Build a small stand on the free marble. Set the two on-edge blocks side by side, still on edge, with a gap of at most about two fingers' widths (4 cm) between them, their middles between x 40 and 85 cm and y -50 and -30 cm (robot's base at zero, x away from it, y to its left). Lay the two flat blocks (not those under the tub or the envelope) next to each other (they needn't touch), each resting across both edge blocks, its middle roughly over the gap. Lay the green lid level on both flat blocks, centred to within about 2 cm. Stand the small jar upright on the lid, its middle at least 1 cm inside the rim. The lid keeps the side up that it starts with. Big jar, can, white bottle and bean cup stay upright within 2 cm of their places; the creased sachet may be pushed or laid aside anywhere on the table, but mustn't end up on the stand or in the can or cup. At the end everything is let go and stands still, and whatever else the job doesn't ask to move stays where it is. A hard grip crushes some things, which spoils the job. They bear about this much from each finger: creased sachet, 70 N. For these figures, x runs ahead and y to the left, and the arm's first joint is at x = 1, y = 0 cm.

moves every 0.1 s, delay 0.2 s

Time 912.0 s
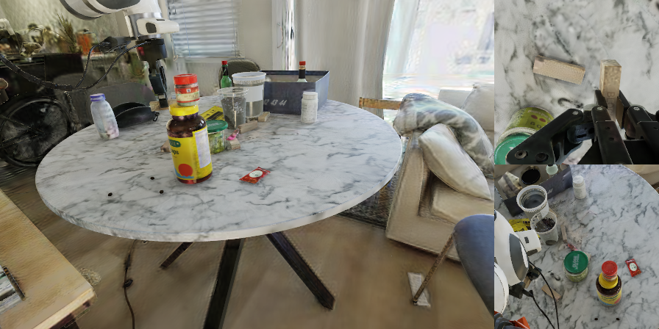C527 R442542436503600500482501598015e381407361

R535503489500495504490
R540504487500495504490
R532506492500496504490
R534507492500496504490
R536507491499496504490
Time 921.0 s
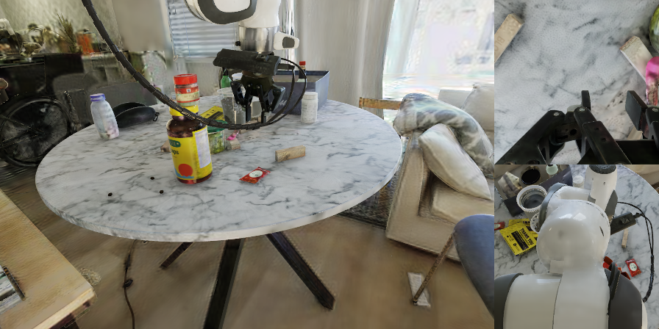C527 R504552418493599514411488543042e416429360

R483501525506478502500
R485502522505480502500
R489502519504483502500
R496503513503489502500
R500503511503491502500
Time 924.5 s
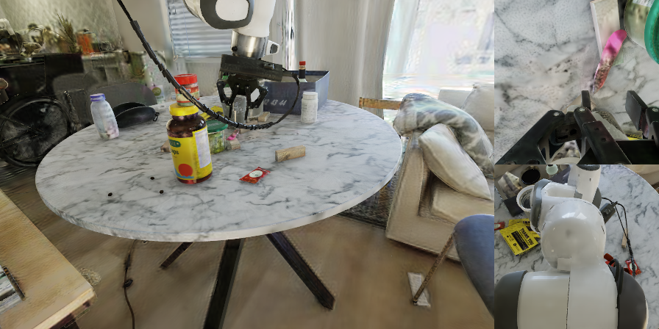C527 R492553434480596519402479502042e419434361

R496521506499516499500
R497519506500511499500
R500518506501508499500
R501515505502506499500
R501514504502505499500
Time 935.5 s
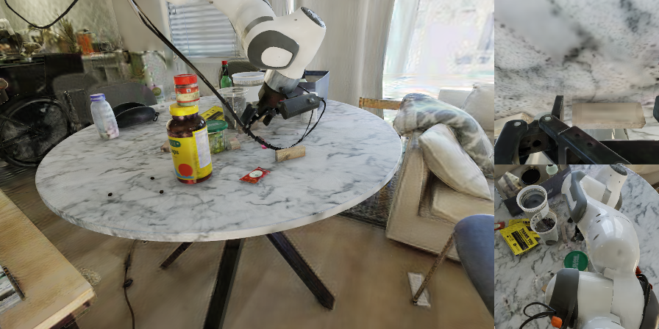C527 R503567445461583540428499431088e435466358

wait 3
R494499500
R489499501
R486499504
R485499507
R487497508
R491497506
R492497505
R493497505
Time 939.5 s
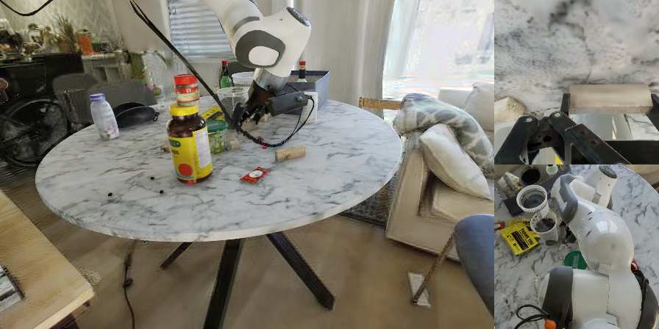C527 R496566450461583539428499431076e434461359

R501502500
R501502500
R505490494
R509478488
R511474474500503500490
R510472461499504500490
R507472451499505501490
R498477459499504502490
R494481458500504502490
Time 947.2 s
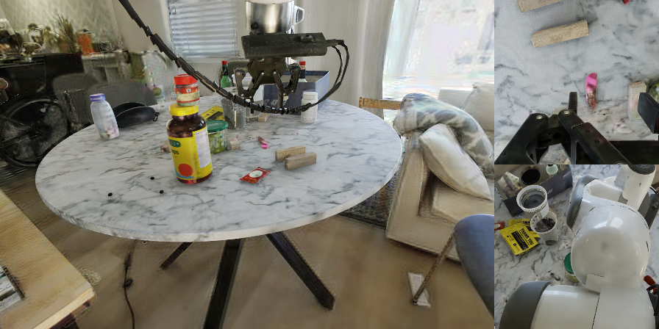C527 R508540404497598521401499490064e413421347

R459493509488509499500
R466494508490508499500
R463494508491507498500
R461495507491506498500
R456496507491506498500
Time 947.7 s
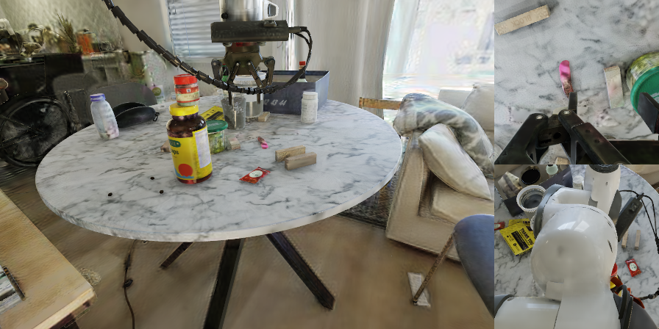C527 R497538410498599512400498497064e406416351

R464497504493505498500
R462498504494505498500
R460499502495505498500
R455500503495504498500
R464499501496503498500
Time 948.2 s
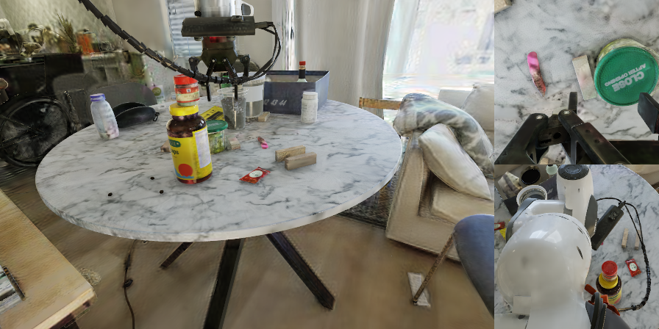C527 R484536415498600507400498502064e398412353

R462498502496503498500
R459498503496503498500
R454499505496504498500
R462499504496503498500
R461501505496503498500
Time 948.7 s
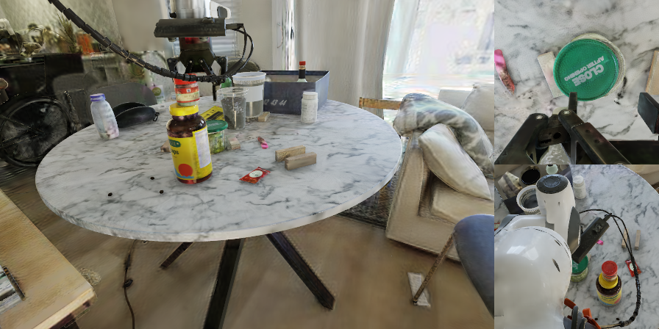C527 R470537418498600505400498505064e392409353

R460504504496503498500
R456506506496503497500
R464505504497502497500
R469514502497502497500
R473524499497502497500
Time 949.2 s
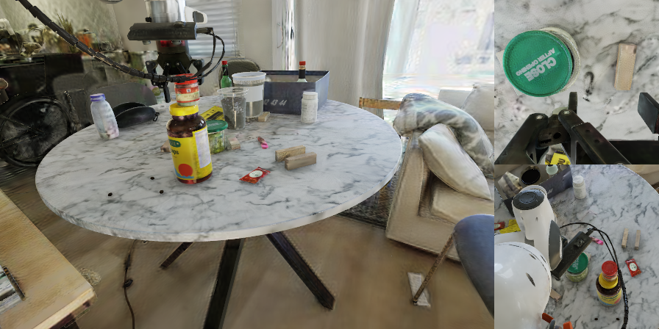C527 R455538422498600503400497507064e386406352

R473534499497502498500
R479528500498502498500
R486535502
R494538503
R497542504
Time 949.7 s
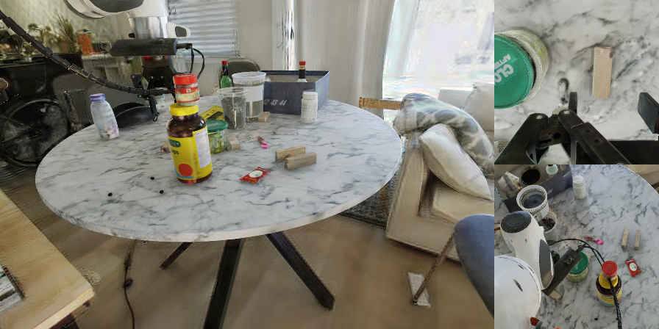C527 R445546422499600502400499508064e385406354

R498534504
R499529504
R501524504
R502521504
R502520504
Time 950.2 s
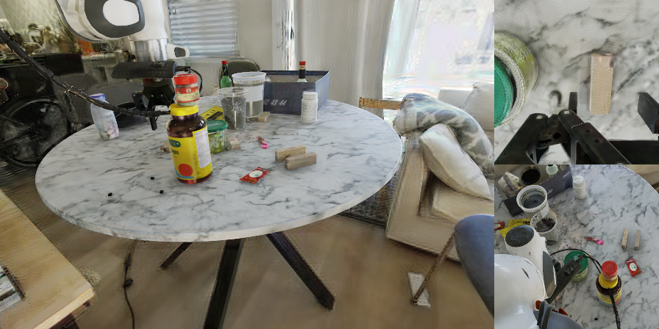C527 R443557422499600502400499509064e390410358

R500519504
R499518503
R498516503
R499513503
R499513503
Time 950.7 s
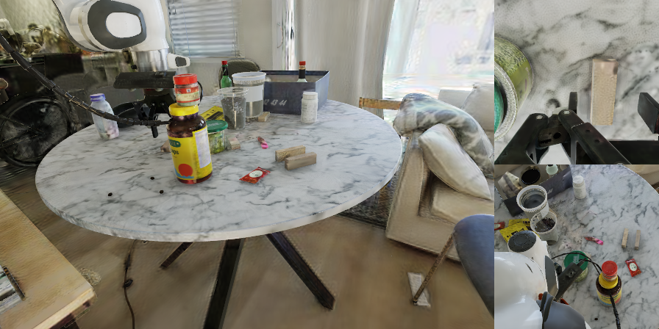C527 R443562422499600502400499509064e392412360

R500513503
R500514503
R500512503
R500510503
R500508504
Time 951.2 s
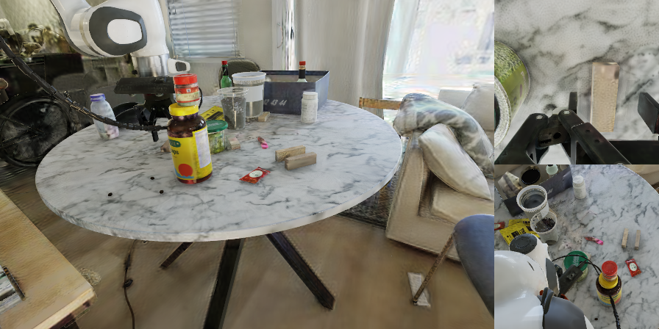C527 R443565422499600502400499509064e394413362

R500506504
R500505504
R501504504
R502502503
R502501501
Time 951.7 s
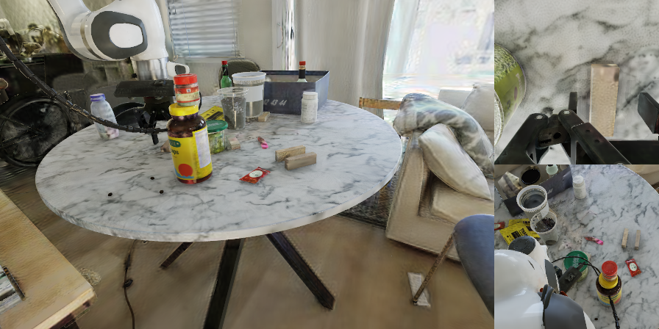C527 R442566422500600501400500509064e395414363

hold
hold
hold
hold
R500499499499499500460
R500499499499499500460
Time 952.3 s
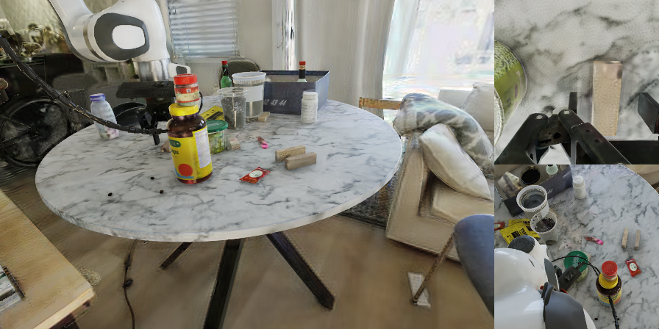C527 R443567423500600501400500510064e395415363

R499499499500500500460
R499499499500500500460
R499499499500500501460
R499499499500500501469
R499499499500500501476
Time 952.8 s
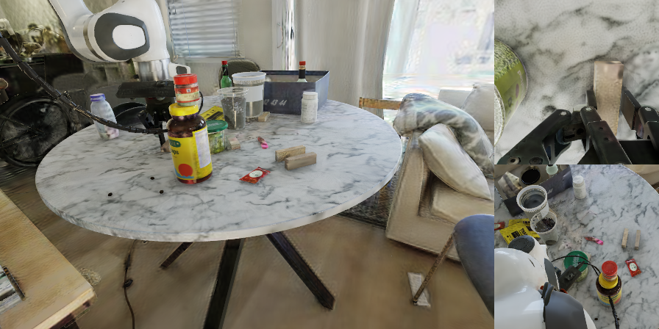C527 R443567423500600501400500509028e395415363

R499499499500500501476
R499499499500500501476
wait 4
R498486500
R498472500
R502451500
R505434499
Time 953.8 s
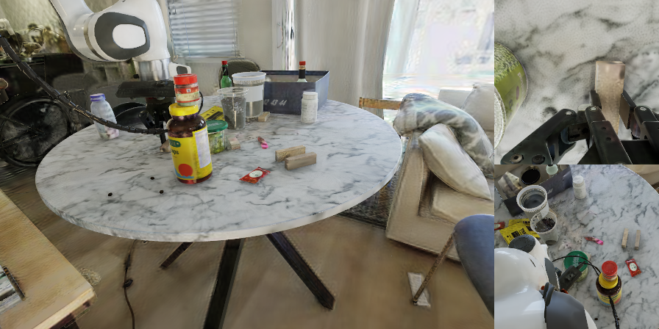C527 R443566422499600500401499510025e395414362

R522433492500495499490
R536440486500493498490
R545460482501492499490
R548479481501492499490
R547492483500492500490
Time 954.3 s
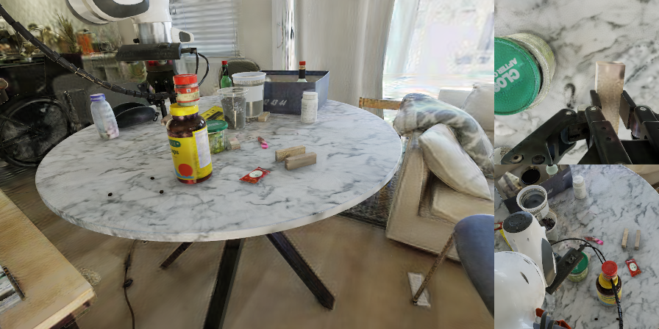C527 R451544420500600500400500506025e387407354

R547498485500491500490
R548501489500491500490
R550503490500491500490
R551503490500492501490
R552503490500492501490
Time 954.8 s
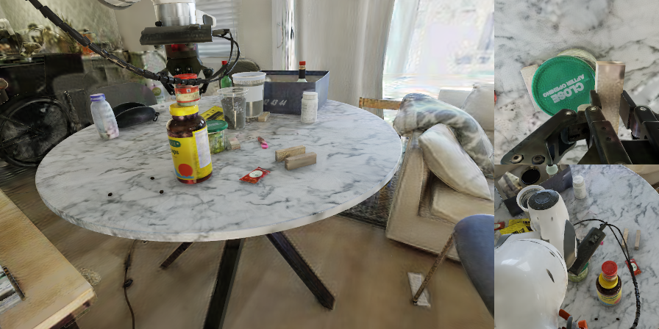C527 R466540413500600500400500498025e390407352

R553503490501492500490
R553503490501491500490
R553503490501491500490
R553503490500492500490
R553503491500492500490
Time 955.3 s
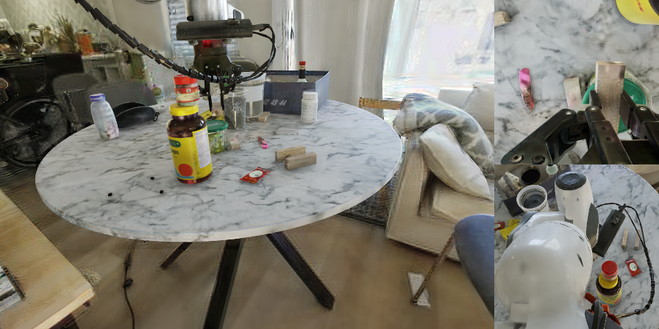C527 R483539406500600500401500488025e398411352

R554503491500492500490
R554503490500491500490
R555504490500491500490
R556504489500492500490
R556504489500492500490
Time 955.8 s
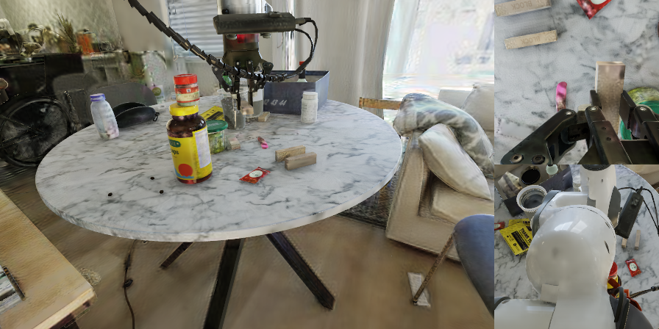C527 R500538401500600500402500479025e406417351

R557506490500492500490
R557508490500491500490
R557510490500491500490
R551523492500492499490
R545535494500494499490
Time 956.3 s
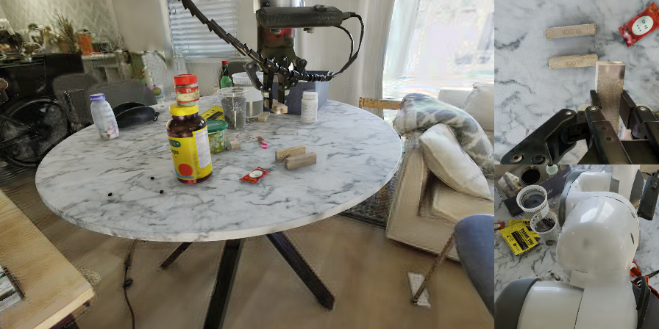C527 R517537394499600500404499471025e416425351

R537542496500495499490
R527544499499496499490
R520540502499497499490
R516534503499497498490
R515528504499498497490
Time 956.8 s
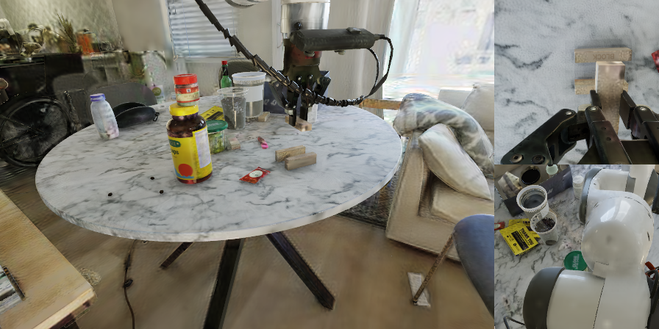C527 R528547391498600501406498466025e425436351

R514522504499498496490
R513519504499498496490
R513517503499498496490
R512516503499498496490
R512516503499498496490
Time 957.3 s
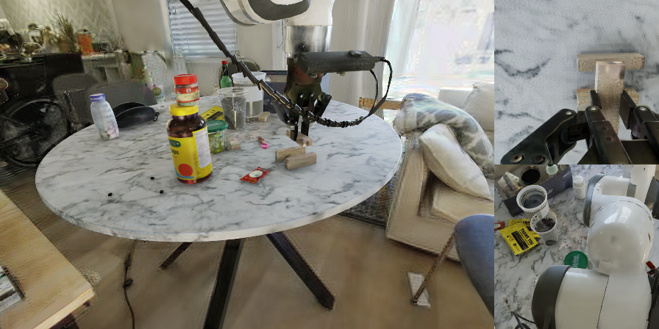C527 R529555391496600501406497465025e428441352

R512517503499498496490
R512517503499498495490
R512514503499498495490
R511512503499498496490
R511509502499498496490
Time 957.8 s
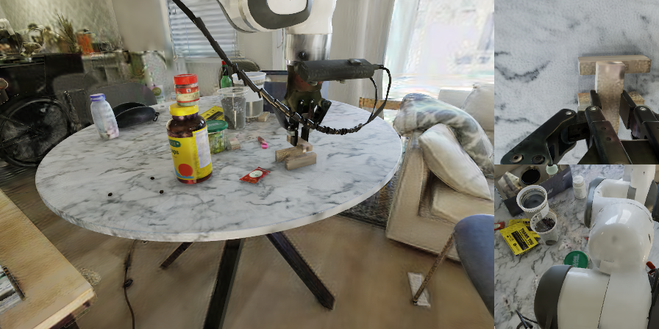C527 R529558391496600501406497465025e429443352

R511507502499498496490
R511507502499498496490
R511507502499498496490
R509507502499498496490
R506506501499499497490
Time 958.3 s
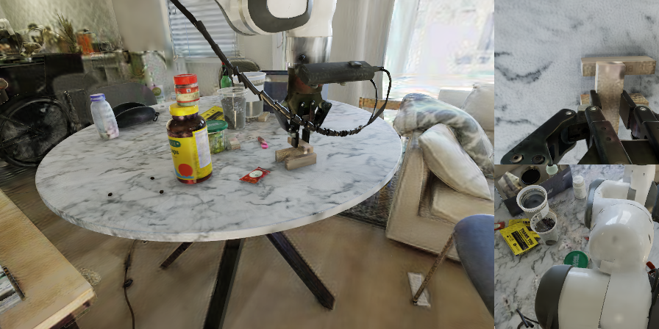C527 R530559391497600501406498465025e429444352

R504503501
hold
hold
R500499498
R499499498
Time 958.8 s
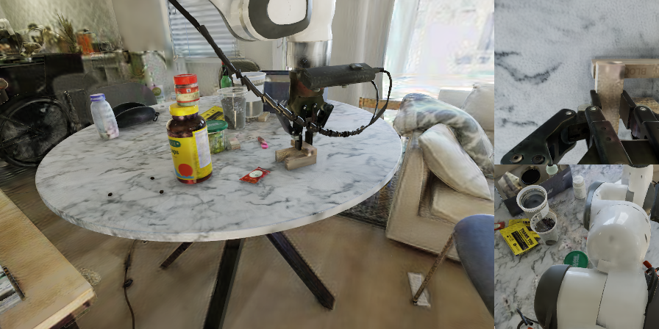C527 R532561392500600501407500464025e430445353

hold
hold
hold
R499499500500500501526
R499499500500500501526
R499499500500500501526
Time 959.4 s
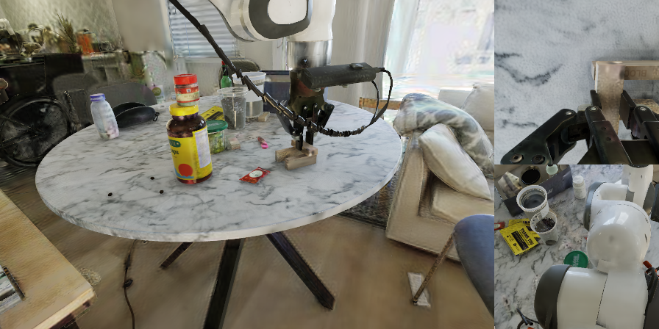C527 R532561392500600500407500463025e430445353

R499499500500500501518
R499500500500500501509
R499500500
R498500500
hold
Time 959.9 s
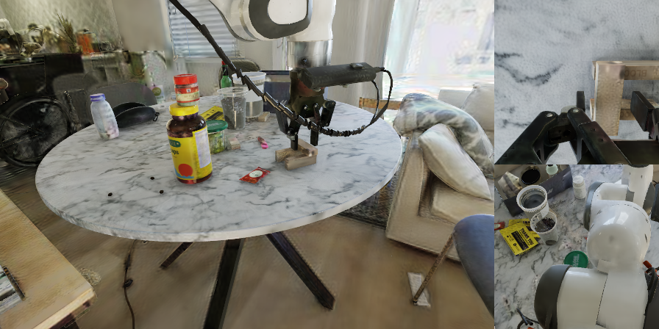C527 R532561392500600500407500463051e430445353

hold
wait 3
R497486500500502500500
R495473501500503499500
R488469506498511499500
R481468511497519499500
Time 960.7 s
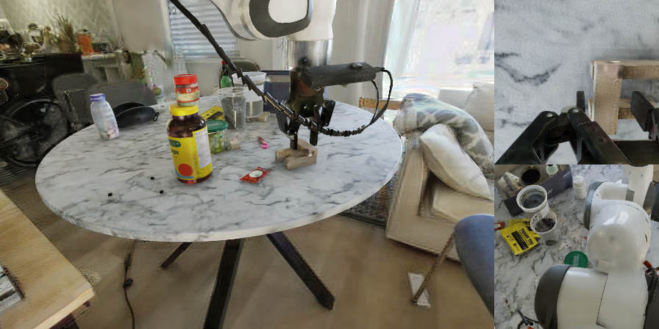C527 R532560392500600500407500464051e429445354

R475478515495524499500
R472488516494526499500
R471496514493527500538
R472499512493528500538
R473498510493529500535
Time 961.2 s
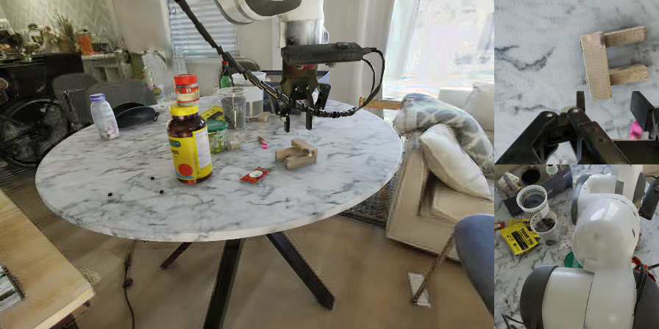C527 R528552398500600498401500485052e426440357

R474497510493529500526
R473496510494529500517
R473496511494529500507
R472496511495529500500
R472496511495529501500
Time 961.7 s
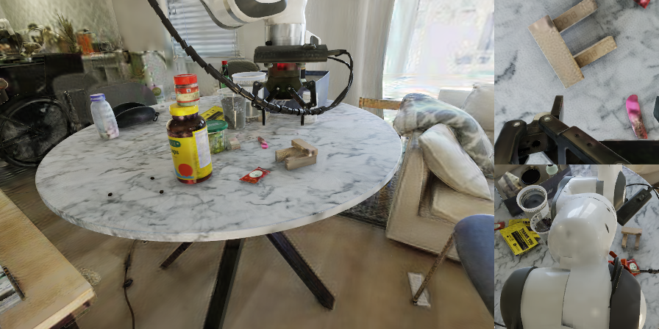C527 R520553405497600490402499519089e423440363

R471496512496530501500
R471497513496530502500
R472497513497530502500
R473497514497530502500
R474497515497530503500
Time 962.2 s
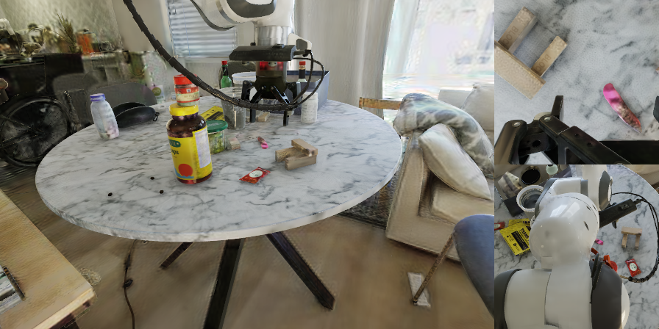C527 R512554410492599485414500550088e420440368

R474498515497530503500
R475499516497530503500
R476500516498529503500
R478501516498528503500
R481501514498525503500
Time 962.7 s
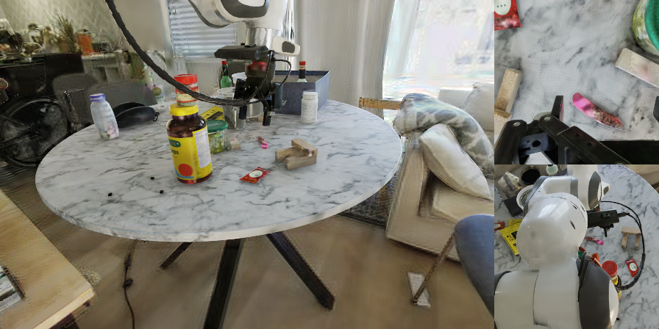C527 R502554416483597485436500577088e418440371

R484502511498522502500
R490501508499516502500
R491502507499514501500
R492502507500513501500
R491502507500513502500
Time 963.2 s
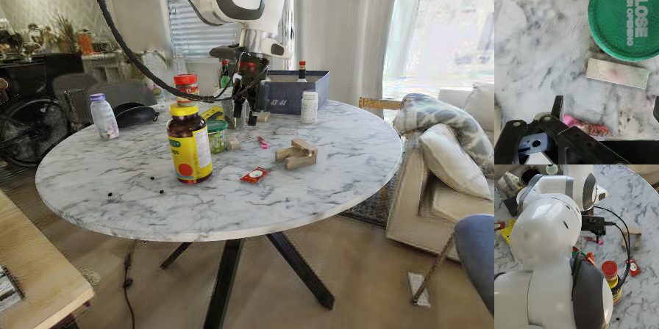C527 R496554420476596488456501590088e417440373

R490502507500513502500
R489502507499513502500
R491502506499511501500
R493501505500509501500
R495501503500506501500
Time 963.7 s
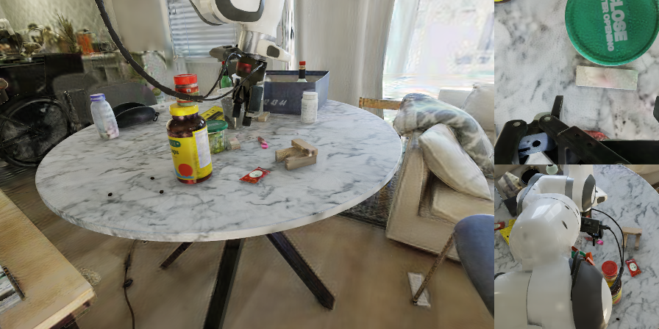C527 R493555422473596490467501595088e417440373

R496501501500505500500
R497501501500504500500
R497501501500504500500
R497501501500503500500
R497501500
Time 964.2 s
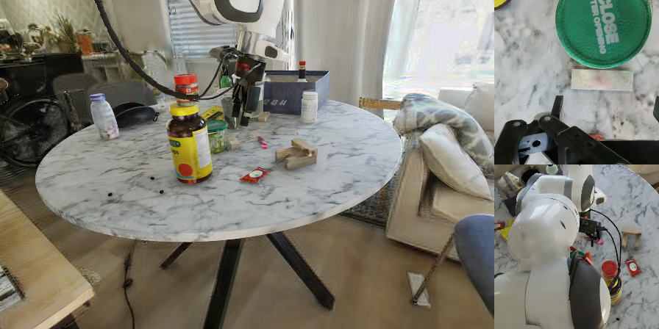C527 R493555423472596491471501596088e416440374

R498500499
hold
hold
hold
hold
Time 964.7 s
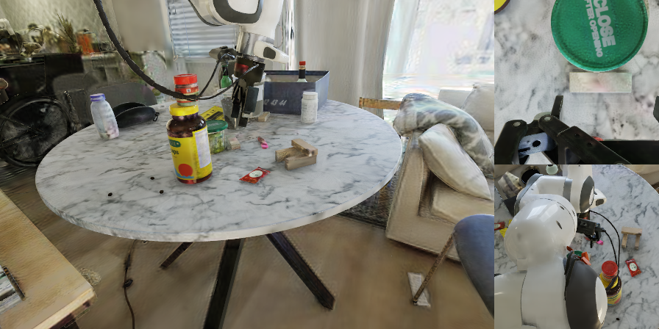C527 R492555423472596491474501596088e416440375

hold
R499509501
R499518501501501500500
R499518501
R499522501
R499522502
R499521503
R498519503
R498516503
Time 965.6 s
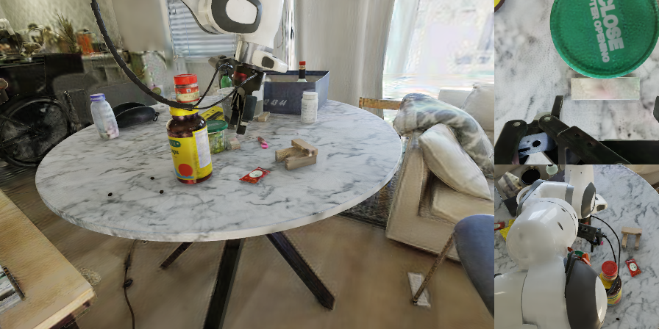C527 R490561422471595492475501597088e416441375

R498515503
R498512503
R498512503
R498513502
R498512502
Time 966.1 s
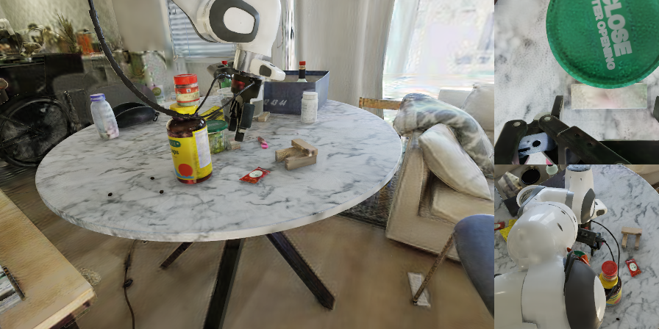C527 R489565421471595491475501597088e416442376

R499510503
R500508504
R501506505
R502505505
R502505505
